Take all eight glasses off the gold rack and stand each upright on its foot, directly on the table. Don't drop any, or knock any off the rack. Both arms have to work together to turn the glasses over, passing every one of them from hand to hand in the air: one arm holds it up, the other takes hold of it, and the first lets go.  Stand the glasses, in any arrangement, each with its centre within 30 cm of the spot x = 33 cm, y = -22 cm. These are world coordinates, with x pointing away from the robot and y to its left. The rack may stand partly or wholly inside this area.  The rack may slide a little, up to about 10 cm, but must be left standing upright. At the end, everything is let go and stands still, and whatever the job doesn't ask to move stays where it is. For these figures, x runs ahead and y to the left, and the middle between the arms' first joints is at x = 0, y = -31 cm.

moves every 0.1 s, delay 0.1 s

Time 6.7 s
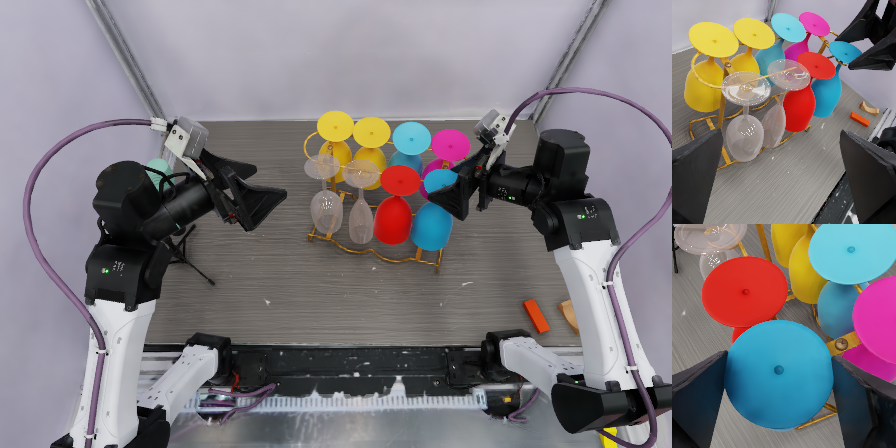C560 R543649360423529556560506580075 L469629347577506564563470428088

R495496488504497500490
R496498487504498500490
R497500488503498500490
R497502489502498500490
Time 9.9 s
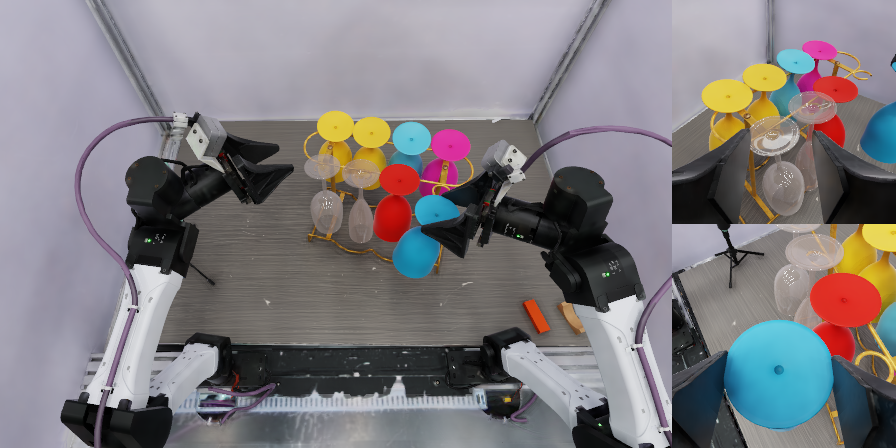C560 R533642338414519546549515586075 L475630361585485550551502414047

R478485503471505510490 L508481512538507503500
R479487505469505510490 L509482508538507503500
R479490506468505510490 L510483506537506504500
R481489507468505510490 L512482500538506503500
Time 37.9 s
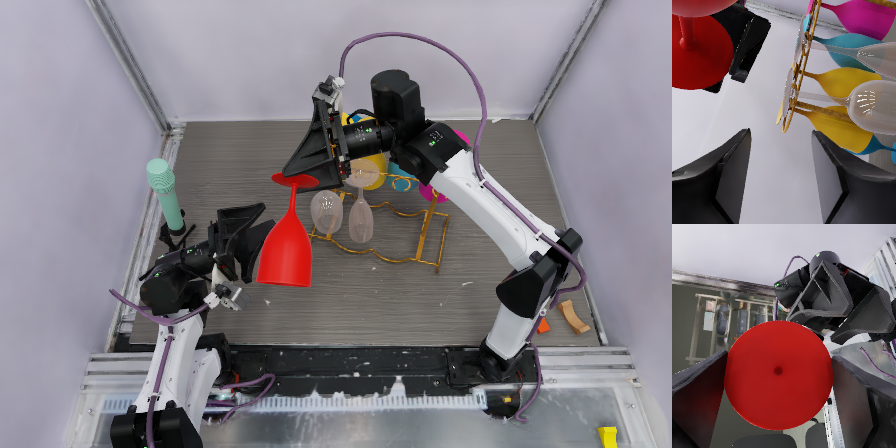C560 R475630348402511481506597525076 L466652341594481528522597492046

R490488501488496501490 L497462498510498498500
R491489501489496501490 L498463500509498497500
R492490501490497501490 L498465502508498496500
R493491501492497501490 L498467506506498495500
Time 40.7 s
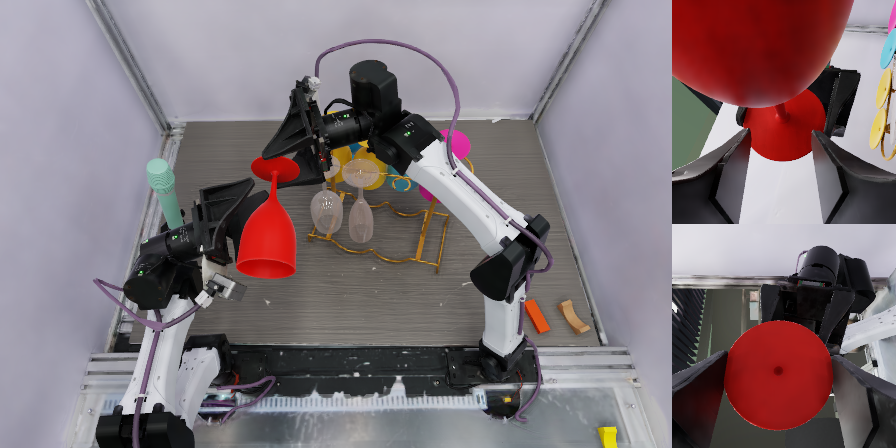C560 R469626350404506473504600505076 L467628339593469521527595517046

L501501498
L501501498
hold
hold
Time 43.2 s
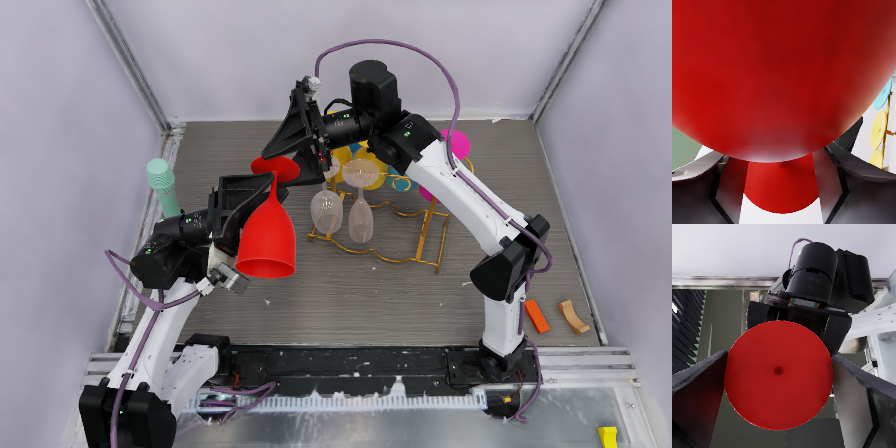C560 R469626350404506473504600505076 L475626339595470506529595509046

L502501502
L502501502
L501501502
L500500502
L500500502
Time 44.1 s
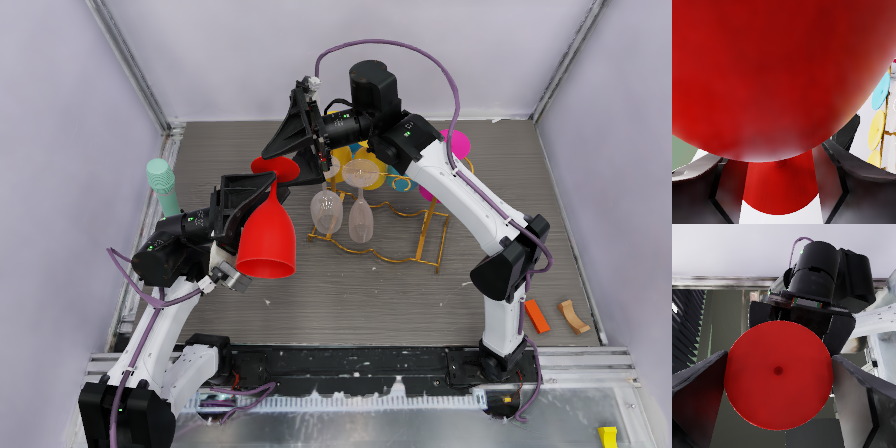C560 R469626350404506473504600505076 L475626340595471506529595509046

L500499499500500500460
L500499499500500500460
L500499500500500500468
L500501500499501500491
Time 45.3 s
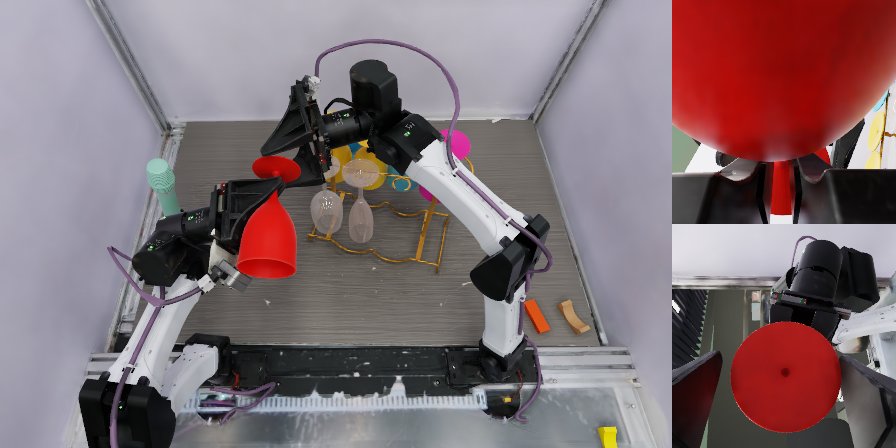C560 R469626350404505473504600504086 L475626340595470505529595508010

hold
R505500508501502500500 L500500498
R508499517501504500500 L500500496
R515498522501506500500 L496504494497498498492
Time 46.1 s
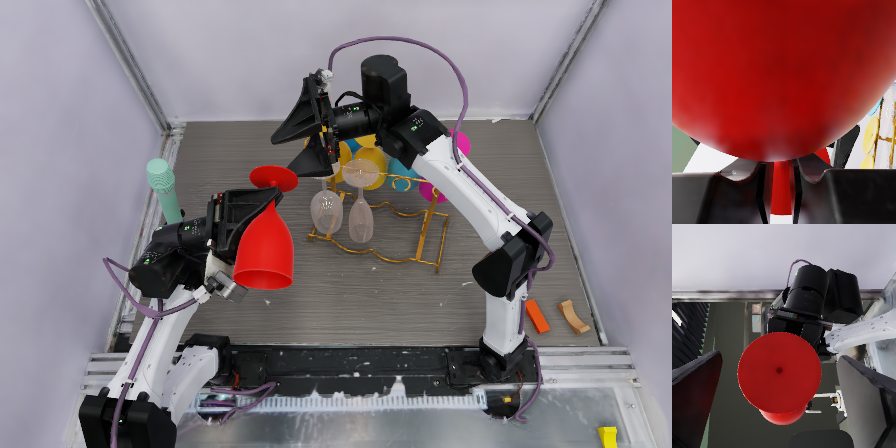C560 R473629359402506481505600503086 L473629335595469508530595503010

R525492508512506502500 L481540530472492489492
R523490503512505502500 L483535528477493489492
R522491501513504502500 L484533528481493490492
R521493502514504501500 L484534530482492490492
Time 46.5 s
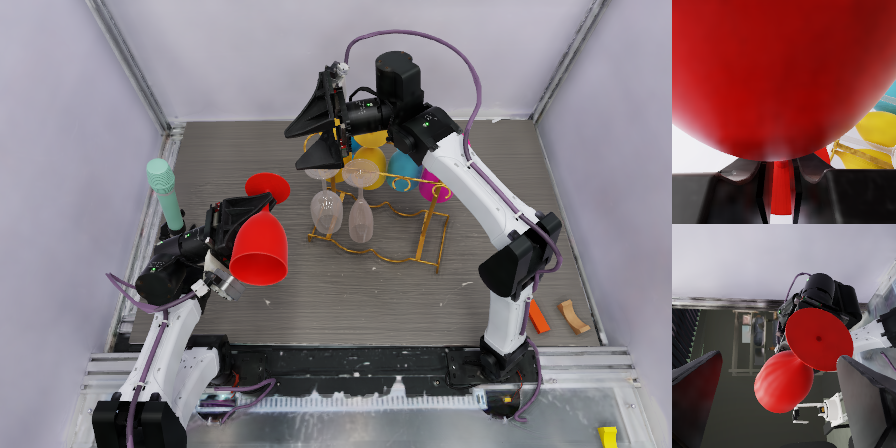C560 R478628362401506485504599511086 L469640343592467521536591482010

R521496504514504501500 L483538533482491490492
R518497503511504500500 L486529525486493492492
R518498502511504500500 L487528525488492492492
R518497501512504500500 L487528526488492492492
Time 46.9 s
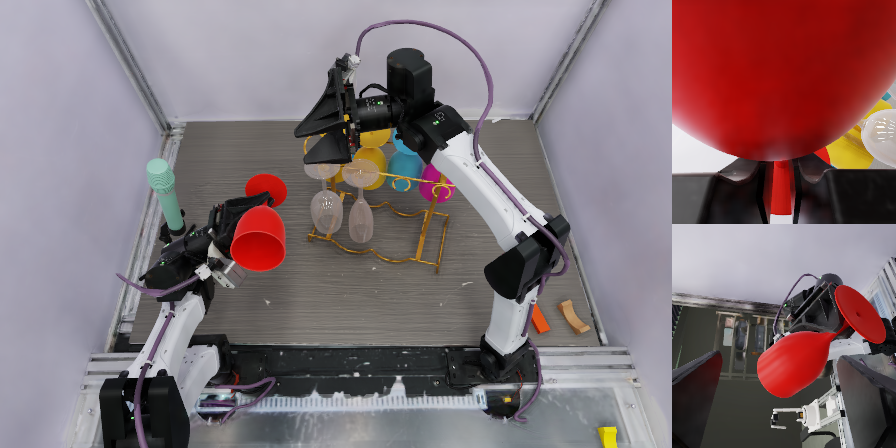C560 R481629364401506489504598522086 L466650351589467531542586470010

R519498501514504499500 L486535530486491492492
R517496500512504499500 L487529525488491493492
R517497500513504499500 L487529526489491493492
R518498500514503499500 L487529526489490493492
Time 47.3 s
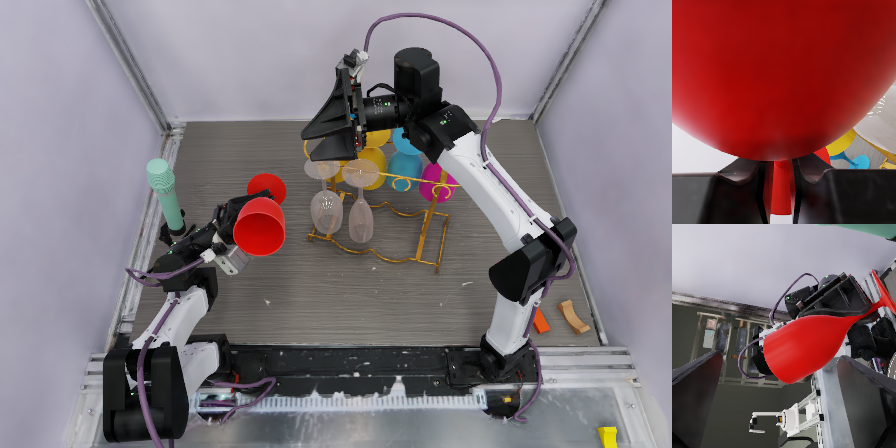C560 R484630365401508492505595532086 L464660359586468540548577459010

R519499501516504499500 L487534530488489494492
R518499501513503499500 L488528525491490495492
R517500500513503499500 L490528526491490495492
R517500499514503498500 L491528526492490496492
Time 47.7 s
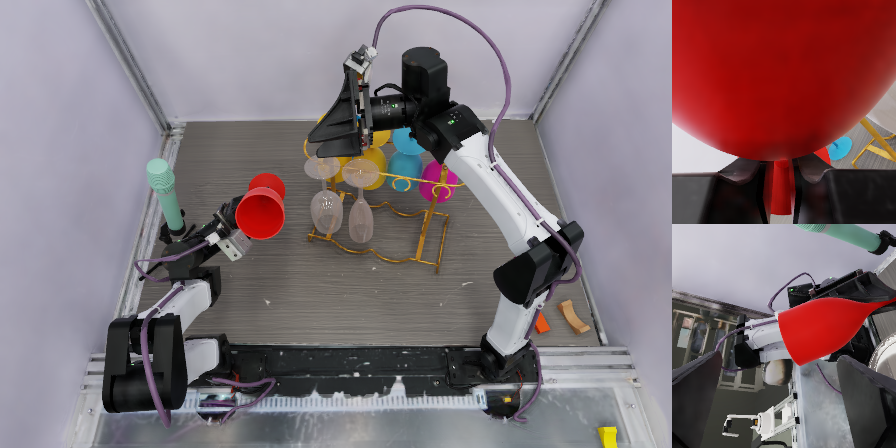C560 R486631366401509494505590543086 L462669368581471550555568451010

R518501500516503498500 L491531529491489496492
R517500500514503498500 L492525523493491497492
R517500500515503498500 L495522523494491497492
R517501499515503498500 L496519525495491497492
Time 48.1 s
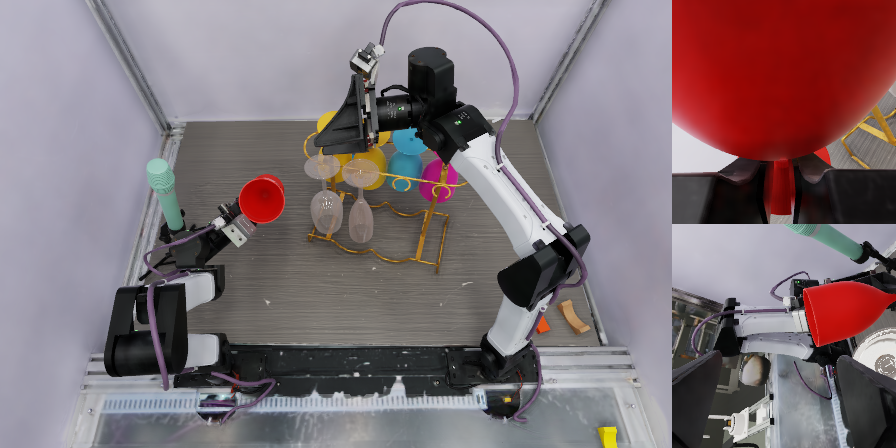C560 R489632366401510497507584554086 L459679376576476561562557446010

R518503500516503498500 L497523531493490497492
R516501499513503498500 L497514526497491498492
R516500499515503498500 L497509529498491497492
R516500499516503497500 L498509531498491496492
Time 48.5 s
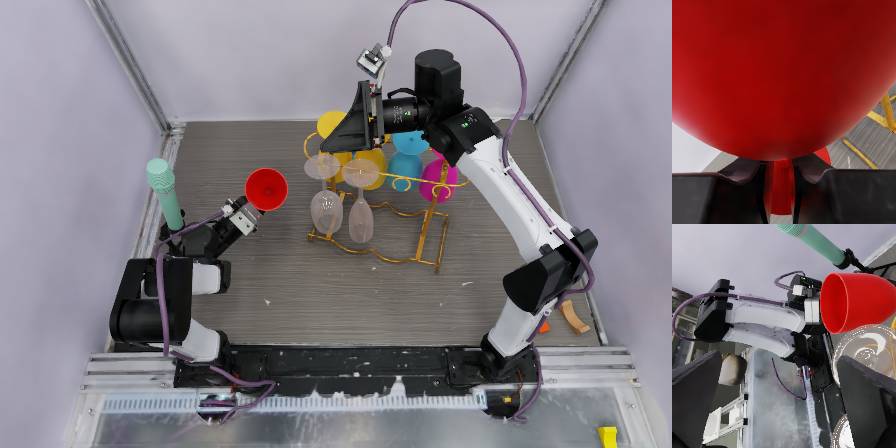C560 R491633367401511500509576564086 L459689384570481569568547443010

R517503499517503497500 L500515537495491495492
R516502500514502497500 L500509529497492496492
R516502500514502497500 L501505529498493495492
R516502500515502497500 L503504532497493494492
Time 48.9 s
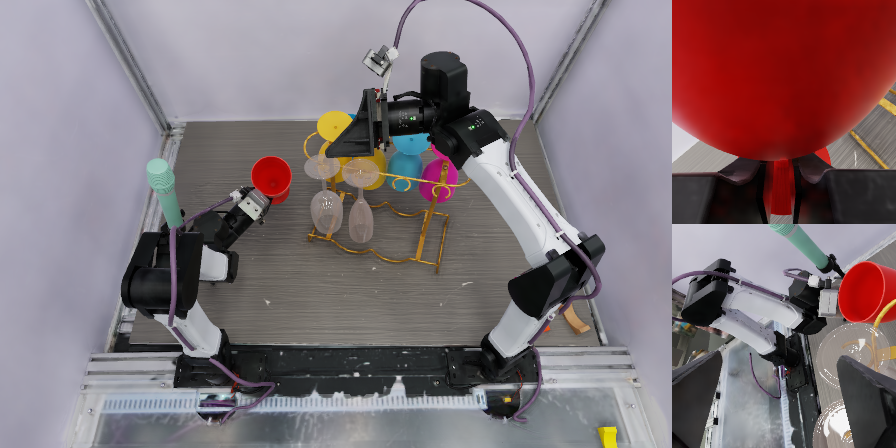C560 R494635367401513502510566574086 L459697393564486575574539445010

R517504499516503496500 L505510539495493492492
R516502498513502497500 L504509530495494494492
R516501498514502497500 L504509530495494493492
R515502499515502496500 L504508531495494493492
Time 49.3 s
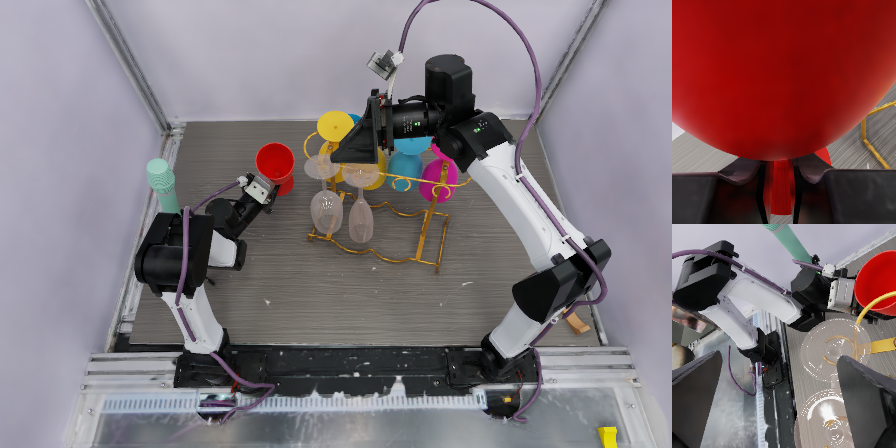C560 R496636367401514505512556582086 L460703404559489580579529446010

R516505499516502495500 L507510539495495492492
R514503499512502496500 L506510530495496494492
R515503499512502496500 L507510529495496494492
R515504499513502496500 L510509530495496494492
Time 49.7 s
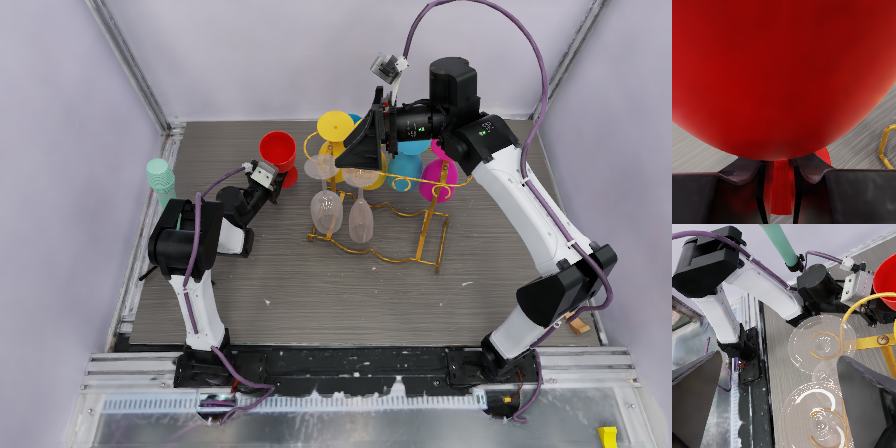C560 R498637367402516507514544589086 L461709414554493584583520448010

R516506499514502495500 L513510538495496494492
R514504498512502496500 L511509529495497495492
R514503498512502496500 L511512528494496496492
R514504498512502496500 L511513529494496496492
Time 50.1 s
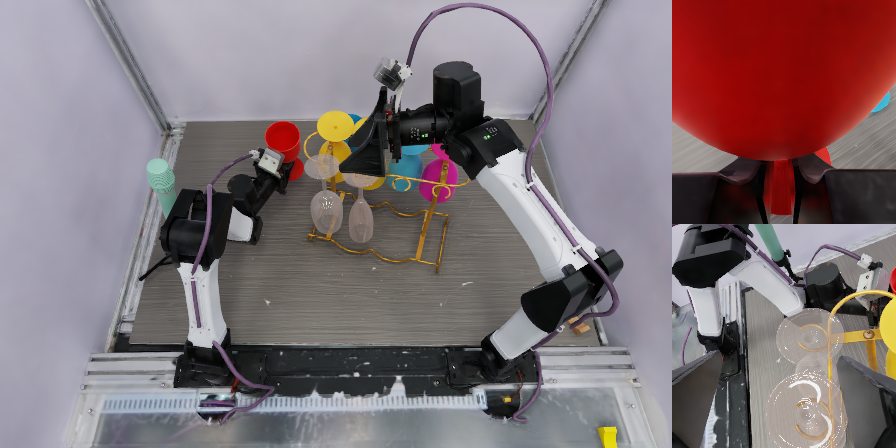C560 R499639367402518510516533593086 L464714424550497586586511450010

R514506499512502495500 L515514537494496496492
R513504499510502495500 L513512528496497497492
R513505498510501495500 L512515524495497498492
R513506498510501495500 L511513521495497498492
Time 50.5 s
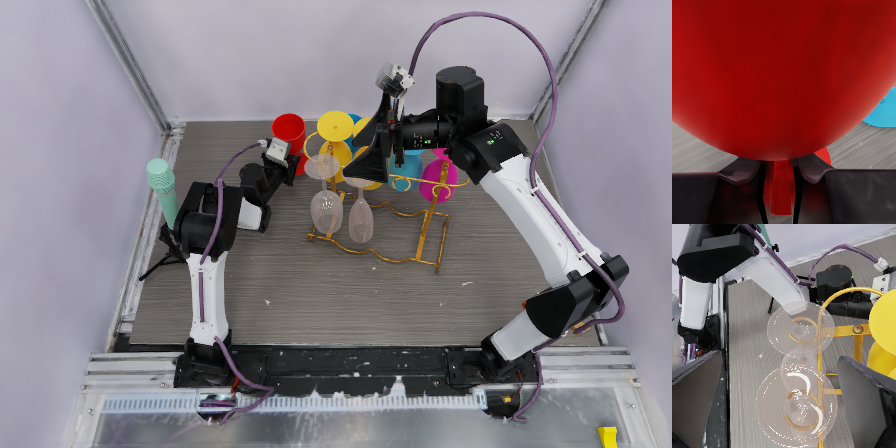C560 R501641368403520513517523596086 L467721434546503589588504453010

R513506497509501495500 L512510524497497498492
R512504497508501496500 L511508520498498498492
R511504497507501496500 L508508513498499499492
R511505496507501496500 L507507507
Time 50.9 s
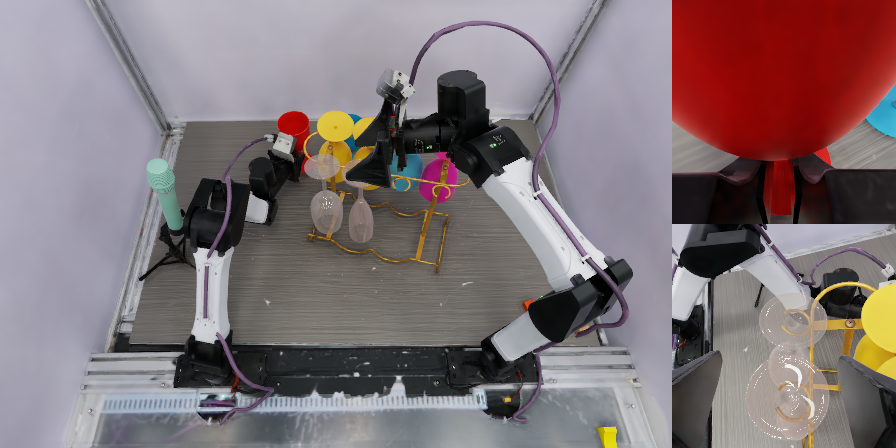C560 R502643368403522514517514597086 L469727440544508590590500456010

R510505496506501496500 L506504505500500500492
R510504496505501496500 L506501505
R509503496505501496500 L507498505502501500492
R508503496504501496500 L507497504503501500492
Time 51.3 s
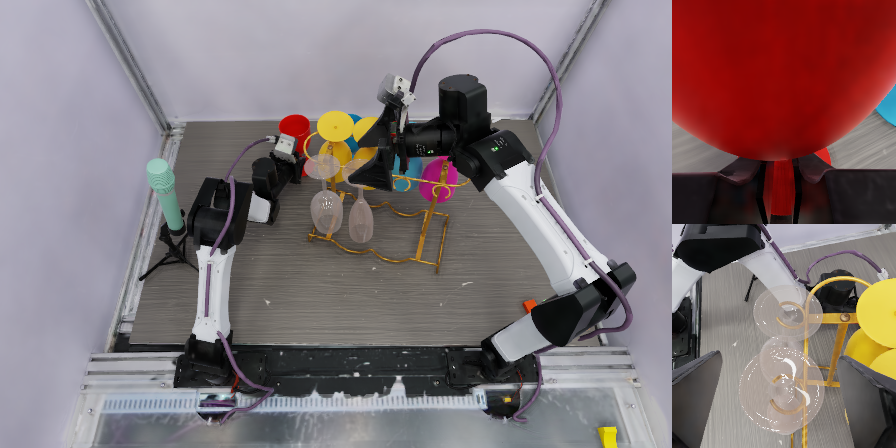C560 R503644368404524516518508598086 L469731441542512590591498458010

R507504494504501496500 L507498503504501500492
R507505494504501496500 L507501502504501500492
R506504493503501497500 L506501501504501500492
R505501493502500497500 L506501500503502500492
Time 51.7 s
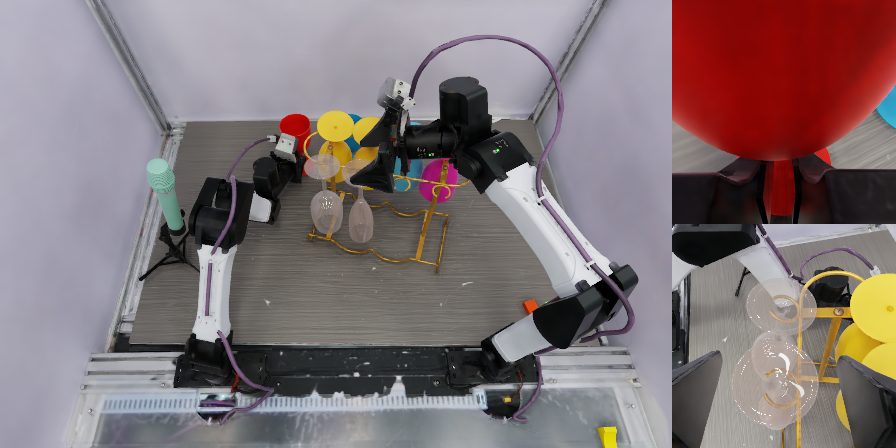C560 R504646368405526518520504598086 L469731442542510590591498458010

R504500493 L506500499
R504499494 L506500499
R504498493 L506500499
R504497494 L506501499
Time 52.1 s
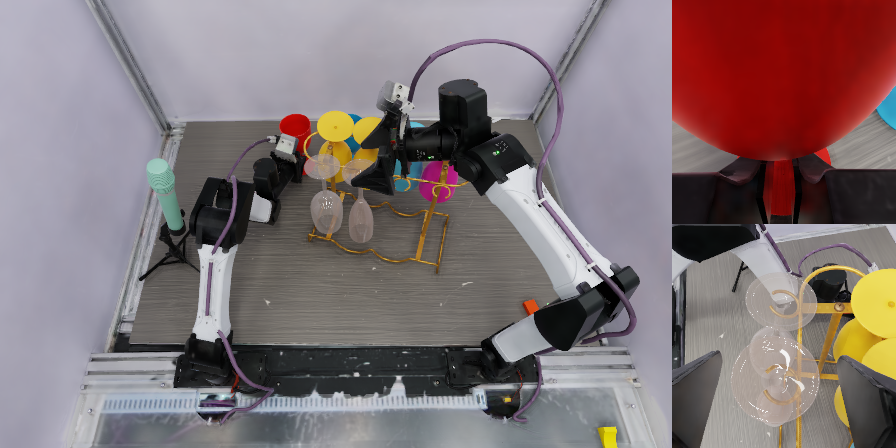C560 R505647368406527519520503598086 L469731442542510590591498458010

R503496495 L505500499
R502496497 L505500499
R500496499 L504500499
R500497500 L503500499
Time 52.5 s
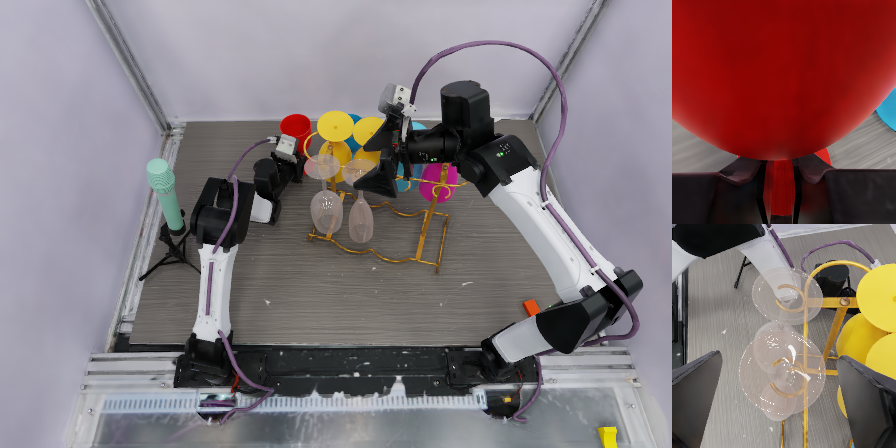C560 R506646366406528518520503598086 L470731442542508590591499458010

R499498501 L503500499
R499499501
hold
hold
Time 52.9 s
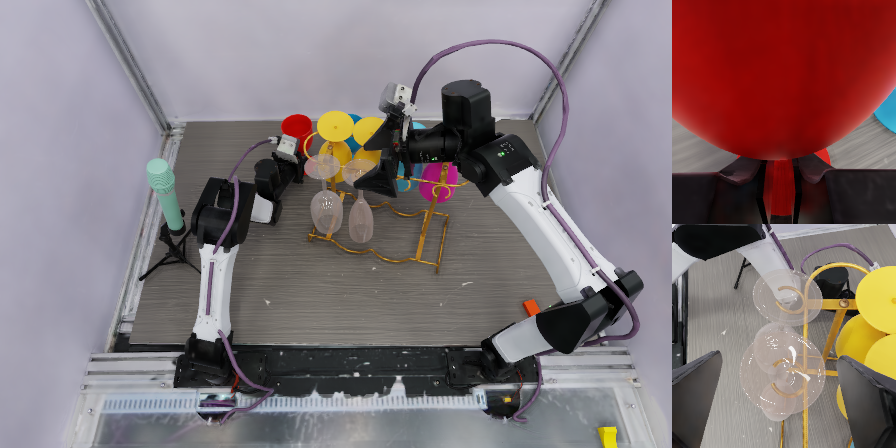C560 R506646366406527519520502598086 L470731442543508590590499457010

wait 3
R498507503498500500500
R497511504497500499500
R496515506496500498500
R495518507495500498500
R495518507495500498500
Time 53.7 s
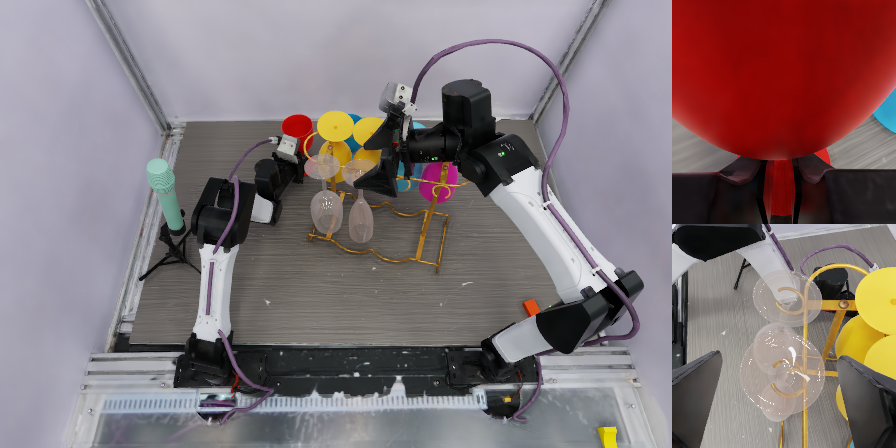C560 R506646366406528518520502598086 L471731442543508590590499457010

R495520506495500498500
R495520505495500498500
R495522504495499498500
R495520505495499498500
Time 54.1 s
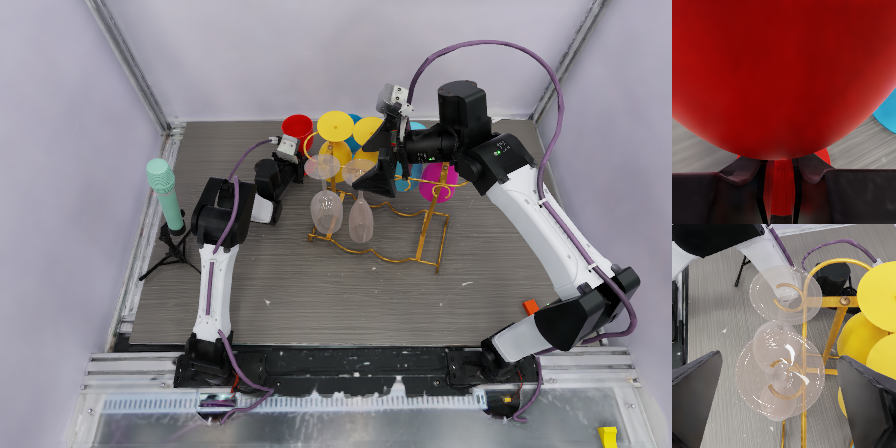C560 R505648367406529518520504598086 L471731442543508590590499457010

R496518504496499498500
R496516502496499498500
R497514501496499499500
R497514501496500499500
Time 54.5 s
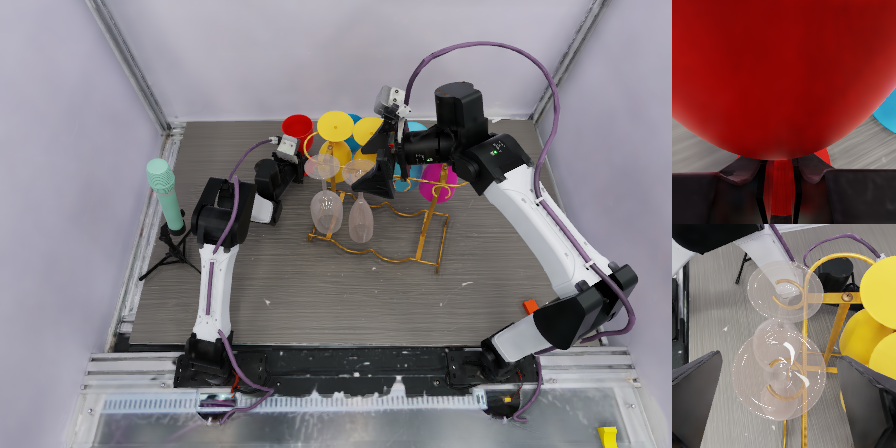C560 R505649367406530517519505598086 L471731442543508590590499457010

R497514501497500499500
R497512502497500499500
R497510502
R498508503
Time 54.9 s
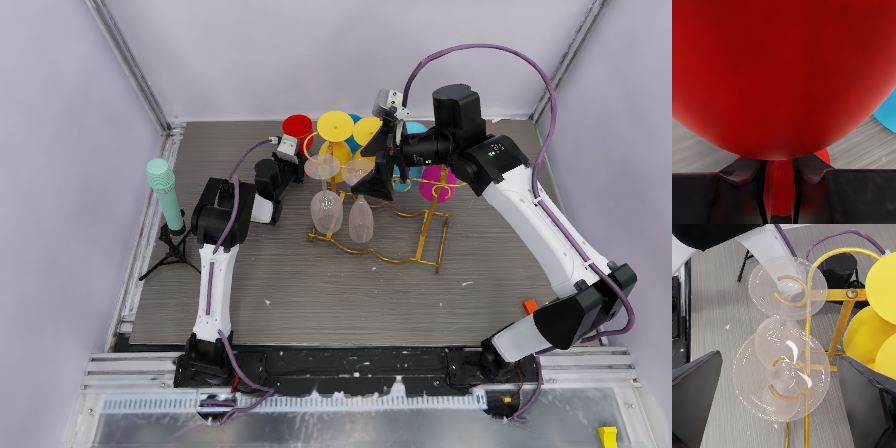C560 R504651367406531516519506598086 L471731442543508590590499457010

R498508503
R498506502
R498504502
R499503502
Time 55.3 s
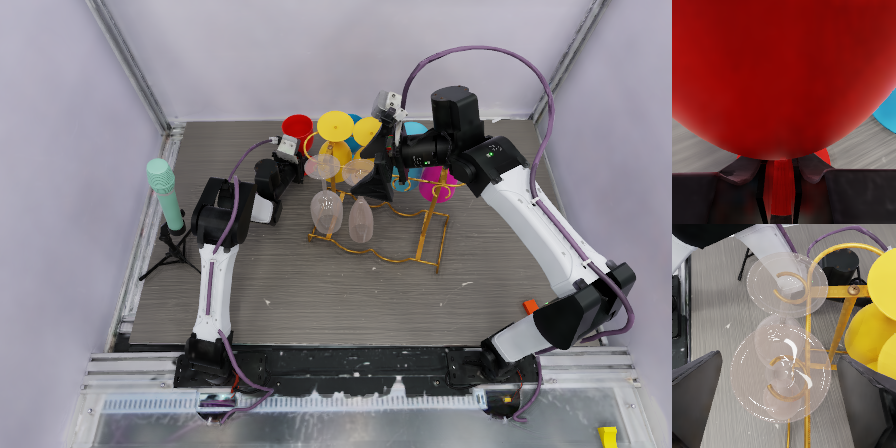C560 R504652367406531516519507598086 L471731442543508590590499457010

R499502502
hold
hold
hold
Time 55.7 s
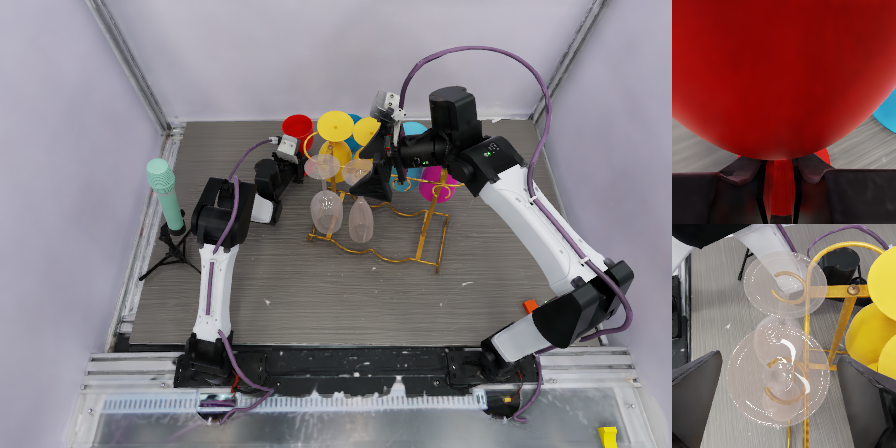C560 R504653367406531516519508598086 L471731442543508590590499457010

hold
hold
R501499500500500500460
R501499500500500500460
R501499500500500500460
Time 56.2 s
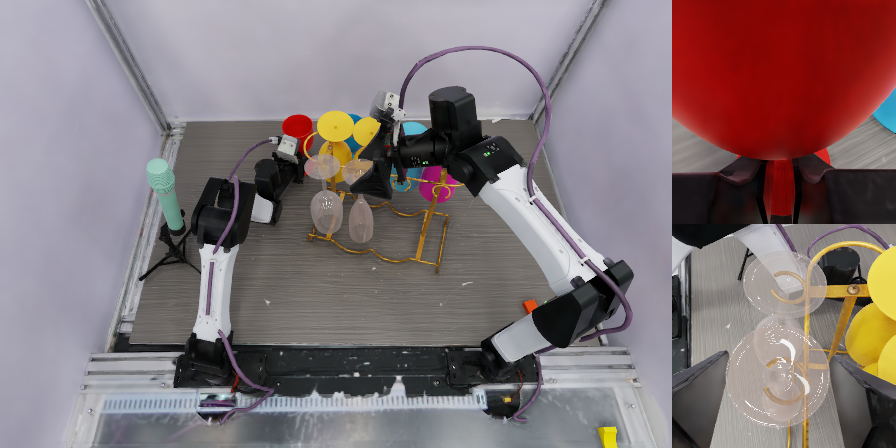C560 R504653367406531516519508598070 L471731442543508590590499457010

R501499500500500500460
R501499500500500500460
R501499500500500500460
hold
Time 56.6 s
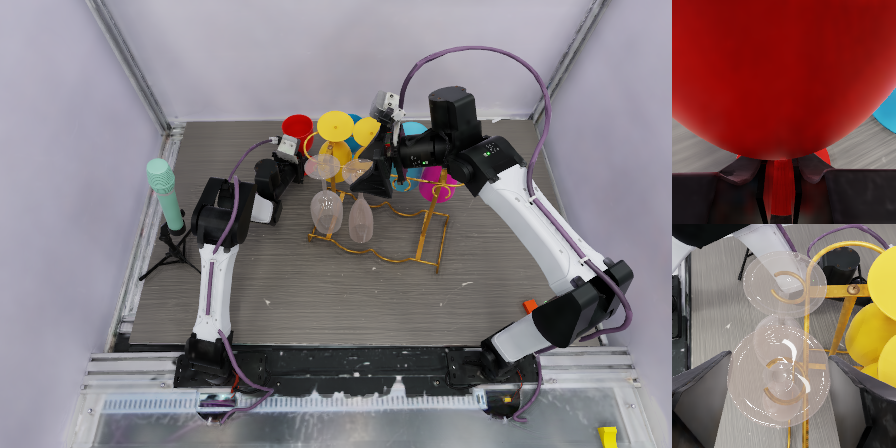C560 R504653367406531516519508598070 L471731442543508590590499457009

hold
R502482497505500502490
R504464494509500505490
R504464491509499505490
R503470488508499504490
R502481486506498503490
R501488485504498502490
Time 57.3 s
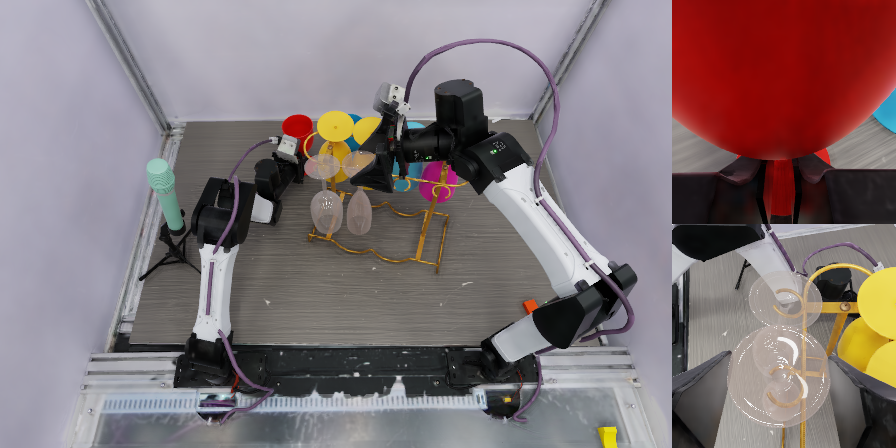C560 R504647367406528517519504598070 L471731442543508590590499457009

R499492485503497501490
R499494486502498501490
R500495488502498501490
R500495488
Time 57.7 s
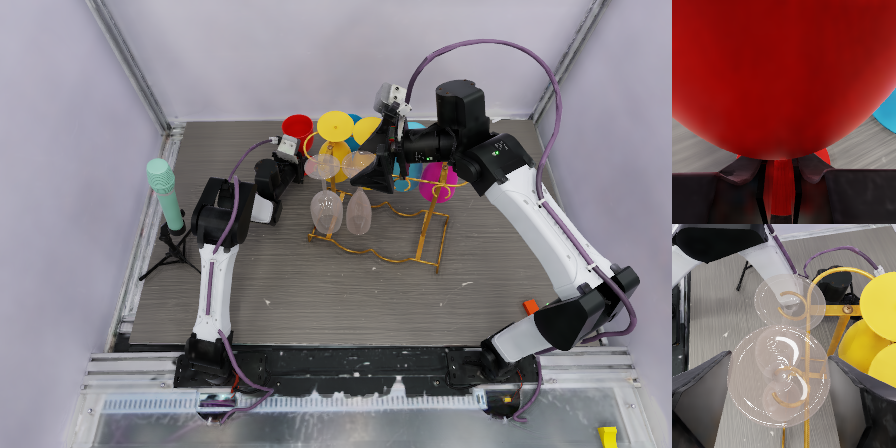C560 R504646366405527517519503598070 L471731442543508590590499457009

R500494488502498501490
R500494488502498501490
R500494488502498501490
R500494489502497501490
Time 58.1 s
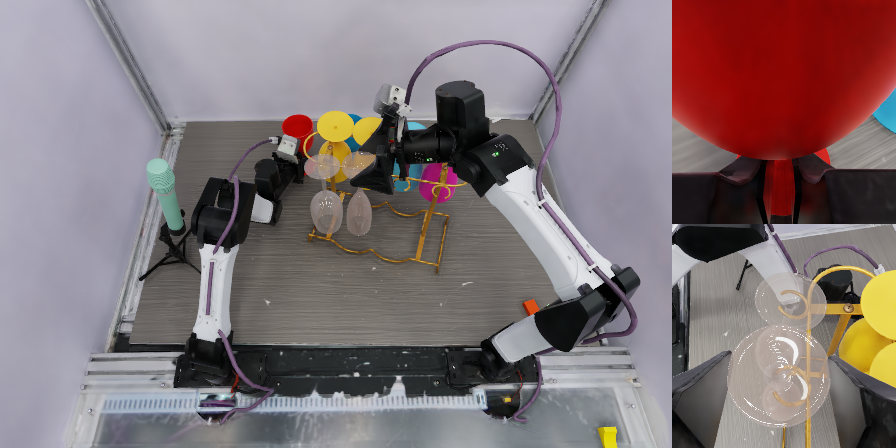C560 R504646365405528517518503598070 L471731442543508590590499457009

R500495493
R501498498
hold
R501501502
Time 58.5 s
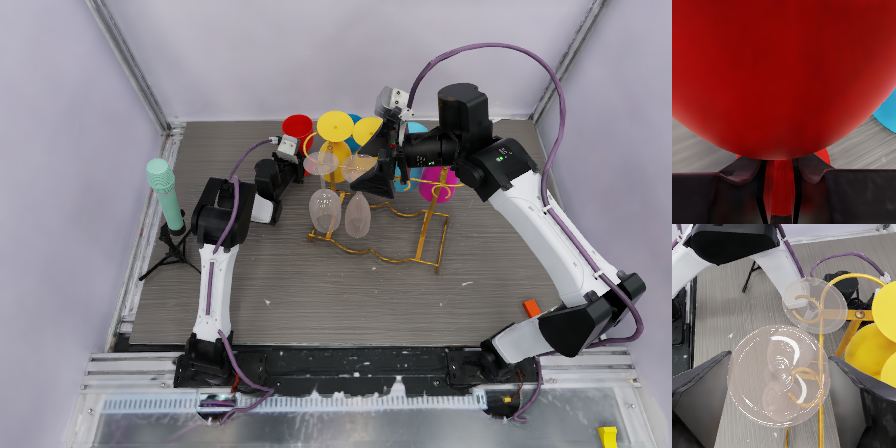C560 R503644363405526516516501599070 L471731442543508590590499457009

R501501502
R501501502
R501501502
R500501502
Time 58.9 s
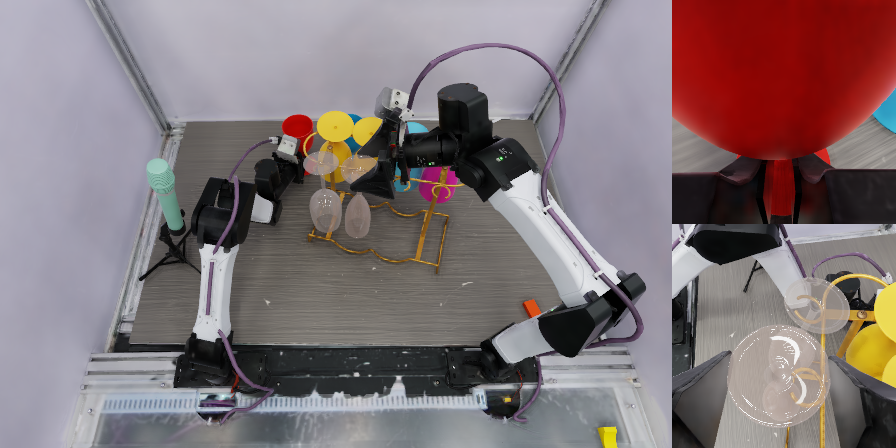C560 R503645362405526515516501599070 L471731442543508590590499457009

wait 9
R500500499 L500500500500500500538
R500499495 L500500500500500500538
R499496488501498501490 L499498499500500500532
R497494481502497501490 L499493498
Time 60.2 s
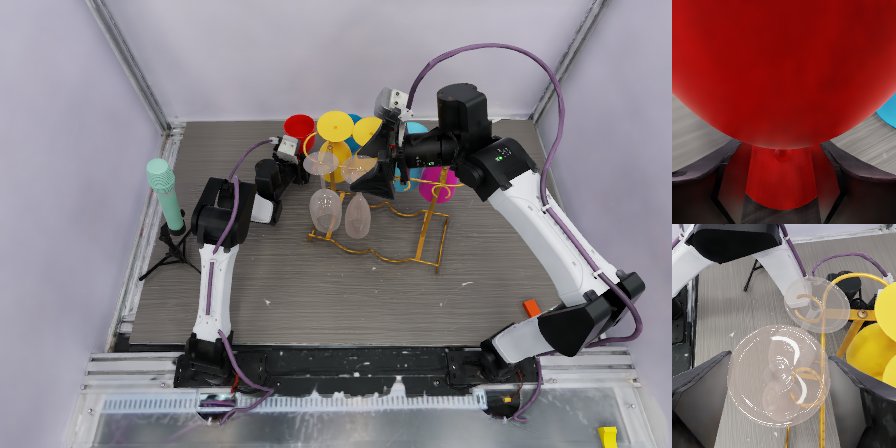C560 R503645362405526515516502599070 L471733441543511589590498457046

R498492477500497502490 L496486493
R498491471497497503490 L493479487503499500500
R498490471493497504490 L488474477503499500500
R497490473490498505490 L484463472505499499500
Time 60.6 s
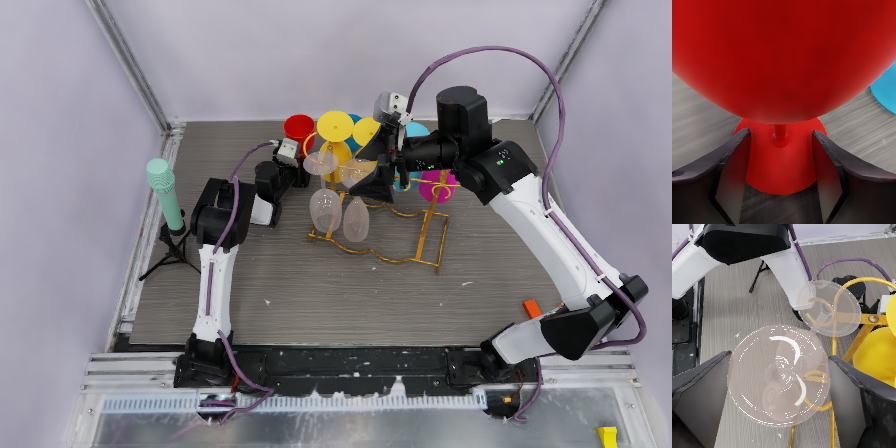C560 R503643358404525512513503599070 L470734437543515589590497457046

R495490477486498505490 L481460470506500499500
R493491479483499505490 L481460469506500500500
R491489482482499506490 L481457468510501500500
R489487485481499506490 L481456466514503502500
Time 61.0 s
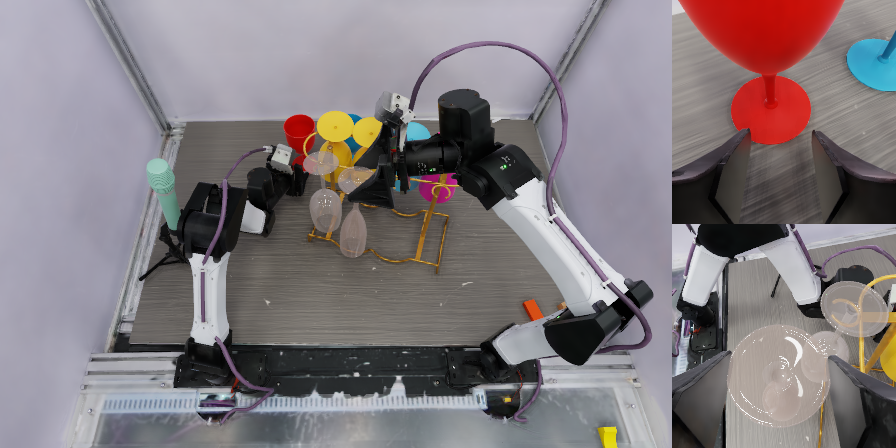C560 R502642354403524509513517598070 L466729426543517589590497457046

R490488488485499506490 L487459474515503502500
R489487491485499506490 L490456474518505502500
R487487494485499505490 L491453472521505503500
R487487495485499505490 L491452468522506503500
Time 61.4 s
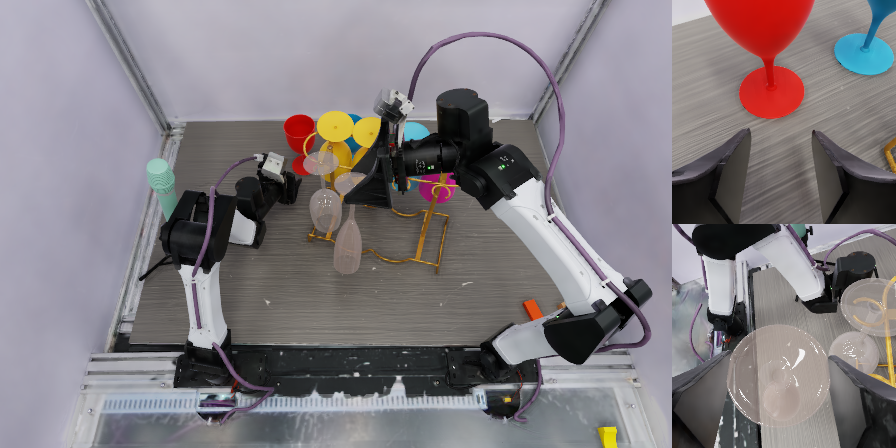C560 R500641352403522506513533594070 L463723417546512588589502454046

R486487496484498505490 L491447468524506504500
R487487495483499505490 L493442468525507505500
R486486495483498505490 L493442465526507506500
R489487495487499504490 L494452474521505504500
